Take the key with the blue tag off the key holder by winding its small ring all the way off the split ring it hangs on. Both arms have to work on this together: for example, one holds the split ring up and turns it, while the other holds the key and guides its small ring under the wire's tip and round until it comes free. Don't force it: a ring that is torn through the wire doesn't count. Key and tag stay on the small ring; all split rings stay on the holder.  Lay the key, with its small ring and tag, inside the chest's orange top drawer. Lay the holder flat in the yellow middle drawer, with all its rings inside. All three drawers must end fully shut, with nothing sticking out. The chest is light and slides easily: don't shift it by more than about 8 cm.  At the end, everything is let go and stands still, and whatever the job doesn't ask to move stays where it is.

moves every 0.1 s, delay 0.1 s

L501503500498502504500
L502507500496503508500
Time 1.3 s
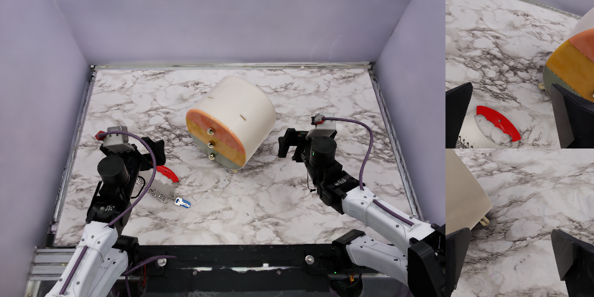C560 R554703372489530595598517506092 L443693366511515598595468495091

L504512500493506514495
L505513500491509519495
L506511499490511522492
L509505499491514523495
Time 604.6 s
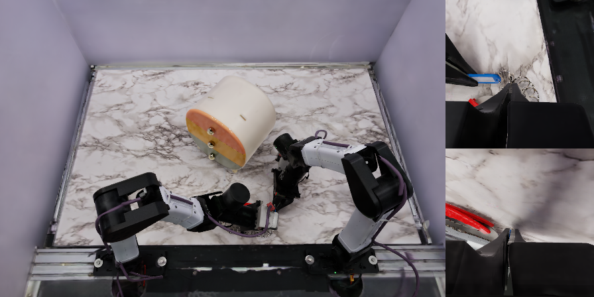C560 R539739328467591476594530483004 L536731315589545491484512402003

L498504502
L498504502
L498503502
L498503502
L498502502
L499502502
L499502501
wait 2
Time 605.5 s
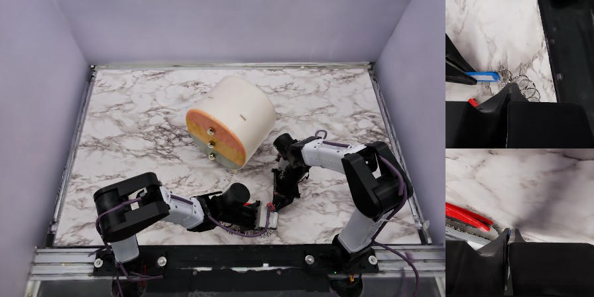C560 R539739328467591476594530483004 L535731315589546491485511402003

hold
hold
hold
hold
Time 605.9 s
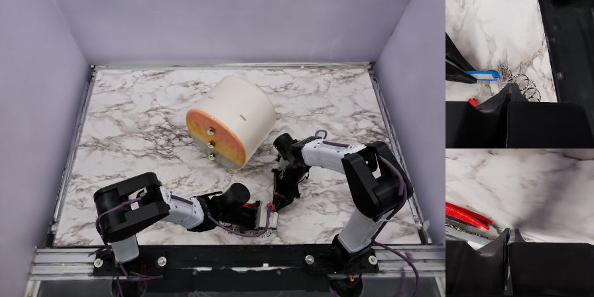C560 R539739328467591476594530482004 L535732315588546492485511402003

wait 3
L501498501
L501498501
R500500500500500499497 L501499501500500499500
R500501500500500497497 L501500501500500498500
R500501499500500496497 L501501501
R500501499499500495497 L501502500500501497500
R500500499499500495497 L501501499500501497500
R499499498499499496497 L500500499500501497500
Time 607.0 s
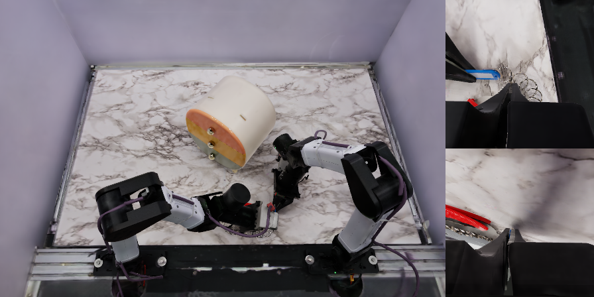C560 R539739328468592477594528482004 L535733315588547492485511402003

R499499498498499495497 L500500498500501496500
R499499497498499494497 L499501498500501496500
R499499497498499494497 L499501498500501496500
R499500497497500495497 L498501498500501496500
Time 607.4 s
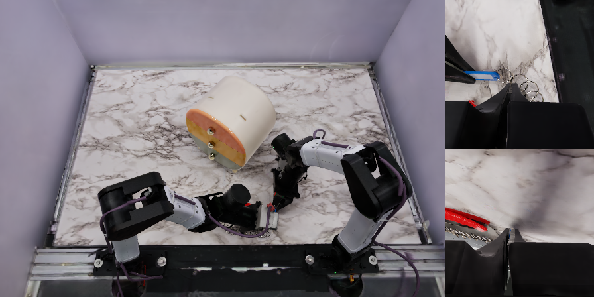C560 R539739329472593477595525483004 L536733315589546492485512402002

R499500497497500496497 L498501498500501497500
R499500497497500497497 L498501498500501497500
R498500497497500497497 L498500498
R498501497497500498497 L497500498
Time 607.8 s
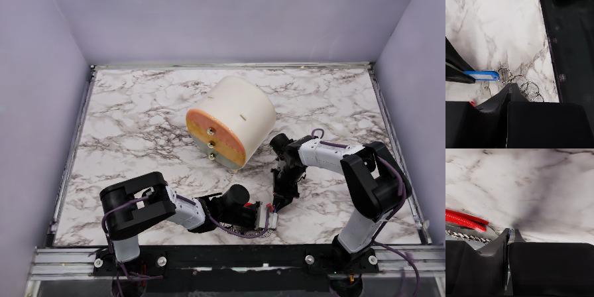C560 R539739329475594477596522483004 L536733315589544492485512402002

R499501497 L498500498
R499501498 L498500499
hold
hold
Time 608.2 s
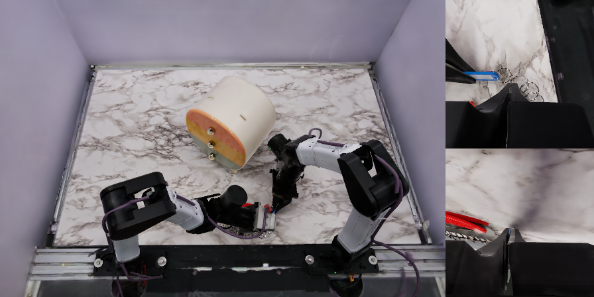C560 R539739328476594476596520482004 L535733315590543491485512402002

hold
hold
hold
L500501500500500501514
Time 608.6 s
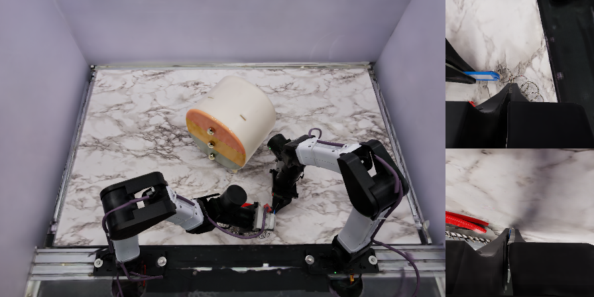C560 R539739328476594475596520482004 L535733315590542491485512402002

L500501500500500501512
L500500500500500501509
hold
hold
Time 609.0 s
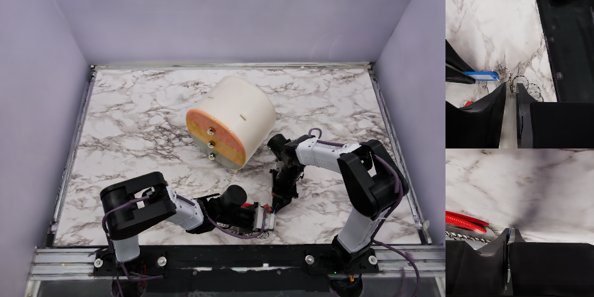C560 R539739328476594475596519482004 L535733315590542491484512402015

hold
hold
hold
L501500501501499504500
L502499501501499507500
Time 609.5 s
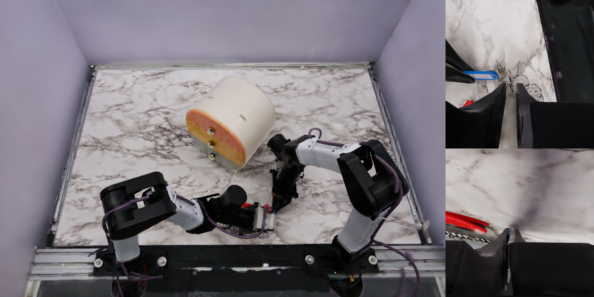C560 R539739328476594475596520482004 L535733315590543491484512402015

L502499501502498514500
L500499503504497519500
L500498502506497523500
L499498502507497524500
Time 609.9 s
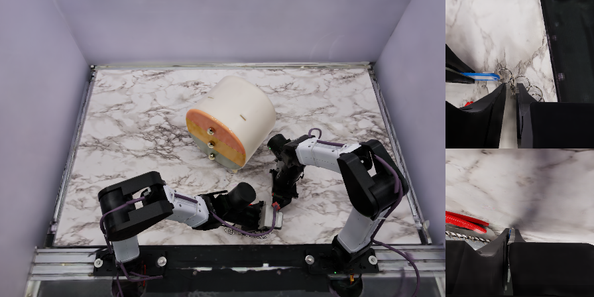C560 R539739328476594475596520482004 L536734315584554491485508402015

L497498503508497525500
L495499503508497526500
L494502503507497524500
L492507503506498522500
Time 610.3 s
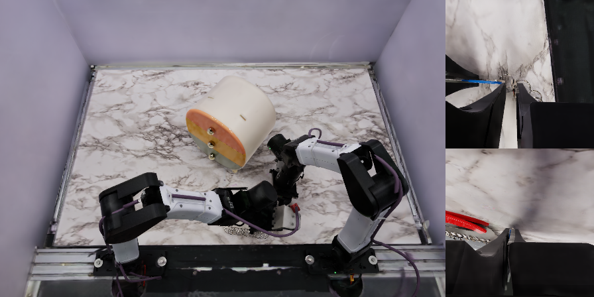C560 R539739328476594475596520482004 L539731315571570496485509402015

L489512503506498520500
L489510503506499518500
L495506502506499519500
L499502502507499521500
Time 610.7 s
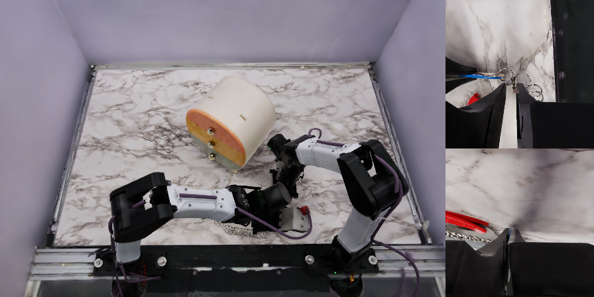C560 R539739328476594475596520482004 L538733315558581499486509401015

L500502503507499524500
L495504502507499526500
L490505502507498528500
L488505502507497529500
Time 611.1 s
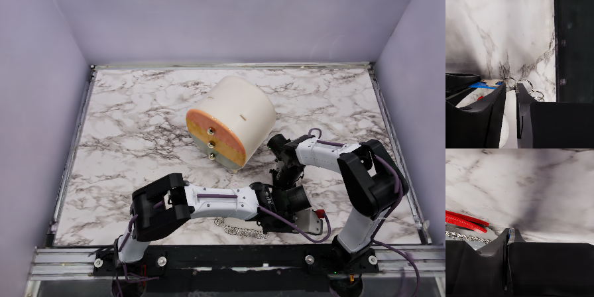C560 R539739328476594475596520482004 L542734315540592502484510402015

L487504503507497526500
L486503503506497522500
L484502503505498516500
L486499503504499510500
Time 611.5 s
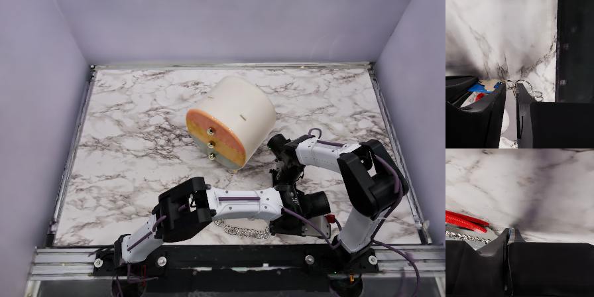C560 R539739328476594475596520482004 L542735315520598506483509402015

L490499502504499506500
L495498502504500504500
L498498502503500502500
hold
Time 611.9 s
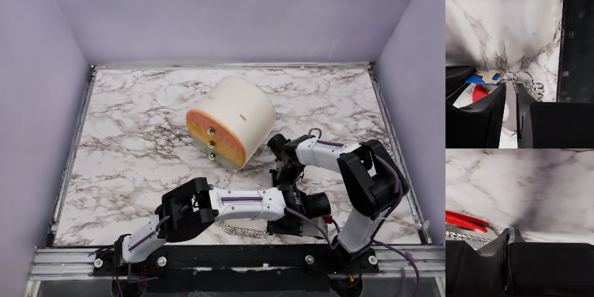C560 R539739328476594475596520482004 L539735316514599508484510402015

hold
hold
hold
hold
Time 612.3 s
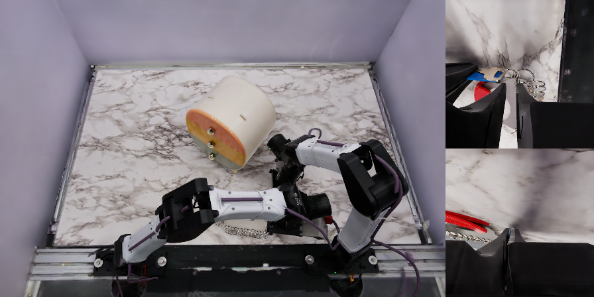C560 R539739328476594475596520482004 L539735316513599509484511402015

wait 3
L501500498500500497500
L500500497499501494500
L500501496499501491500
R501500499 L499498495499501489500
L505490497499501488495
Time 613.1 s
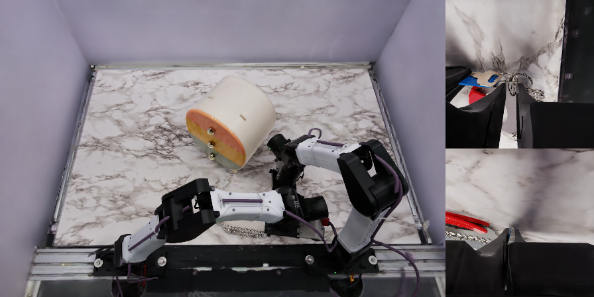C560 R539739328476594475596520482004 L537738315513599510484512402015

L506491497499501490495
L508491497498501492495
R500500498 L506491497498501493495
L505490497498501494495
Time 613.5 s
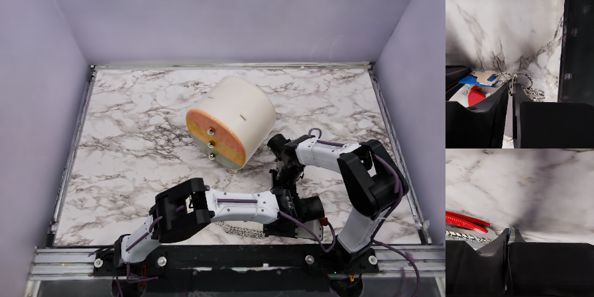C560 R539739328476594475596520482004 L537738315518598510484513402007

L504490497499501494495
L504490498499501495500
R501500498 L505491498499501495500
L506493499499501496500
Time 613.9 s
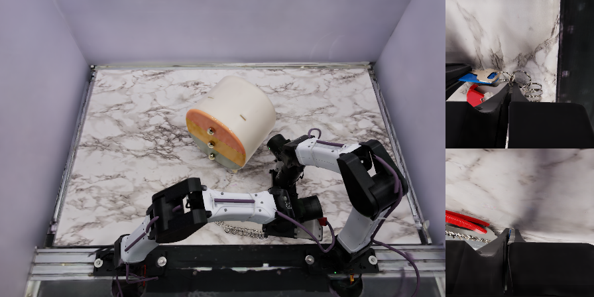C560 R539739327476594475596520482004 L537737315520598509484512402003

L505495500500501497508
L505497501
R499499502 L504498502
R498499503 L504499502
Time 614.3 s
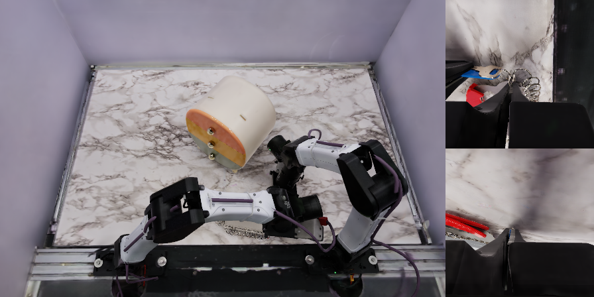C560 R539739327477594474597519482004 L537736314521597507484511402003

R499499502 L504499502
R499499502 L503499502
L503499502
L503499502
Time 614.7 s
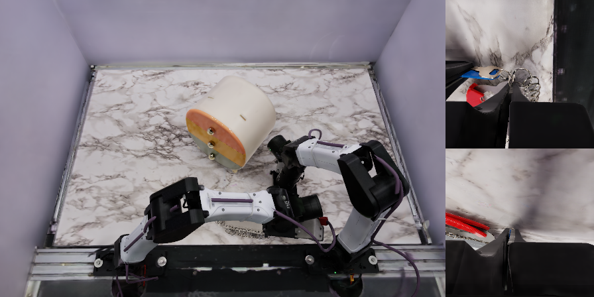C560 R539739327477594474597519482004 L537736314522597507484511402003

L503499502
L503500502
L502500502
L502500502
L502500502
L501500502
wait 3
R499500501
R499500502
R499500503
R499500503
R499500504
R499500504
R499500504
R499500504
R499500504
R499500504
R499500504
R499500502
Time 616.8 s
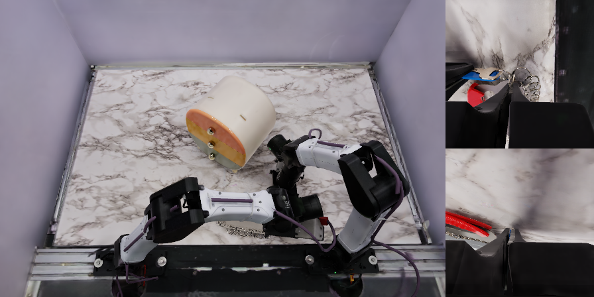C560 R539739327477594475597519483004 L538735314522597509484512402003

R500501501
hold
hold
hold
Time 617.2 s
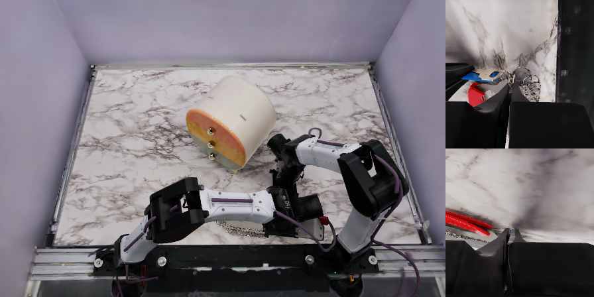C560 R539739328477594474597519482004 L538735315523597509484513402003

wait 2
R500500501
R500499501
R501499501
R501498501
R501498501
R501498501
R501498501
R500498501
R500498501 L499500498
R500498501 L499500498
R500498501 L499500499
hold
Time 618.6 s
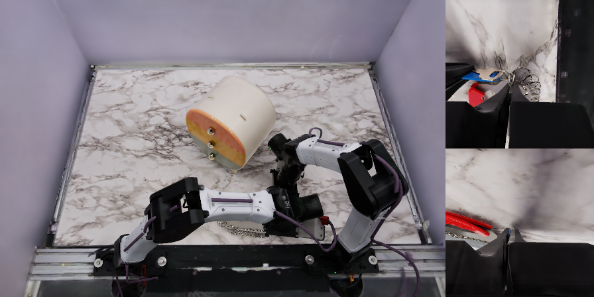C560 R539739328477594474597519482004 L539735315523597509484513402003

hold
L499500498
L499500498
hold
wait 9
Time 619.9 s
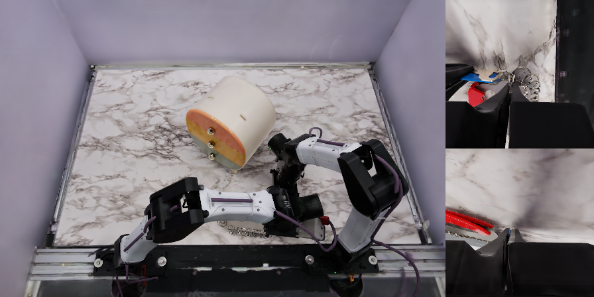C560 R539738328477594474597519482004 L539735315523597509484513402003

hold
hold
hold
L499501500
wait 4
L498501500
L498502500
R500501501 L497502501
L497502501
R500502501 L496503501
R500502501 L496503501
R500502501 L495504501
R500503501 L495504501
R500503501 L495504501
R501502501 L495504501
R501502501 L495504500
R501502500 L495503500
R501502499 L496501499
R502502498 L496500498
